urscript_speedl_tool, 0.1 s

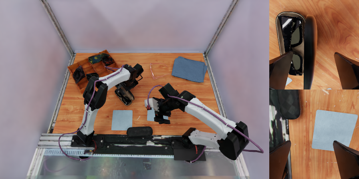R 126 829 312, -53 85 -3, -4 1 100, 88. L -70 907 532, -30 92 27, 73 4 69, 88. Camera 952, -2 86 51, 100 2 0

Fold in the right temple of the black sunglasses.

speedl(in_tool([0.000, 0.000, 0.000, 0.00, 0.00, 0.00]), a=5) # right
rq_move(0) # right
speedl(in_tool([0.008, -0.031, -0.015, 0.00, 0.00, 0.00]), a=5) # left
rq_move(0) # left
